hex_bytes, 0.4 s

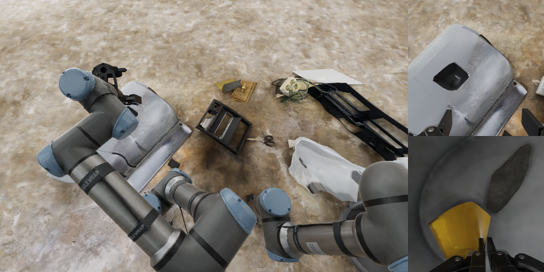R 775 989 31, -27 96 1, -4 0 -100, 8. L -309 609 470, -3 87 48, 100 -1 7, 88. Camera 1047, 0 88 47, 100 0 0

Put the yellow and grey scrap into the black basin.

7FE8028057FF7E280075A800800800800800800000
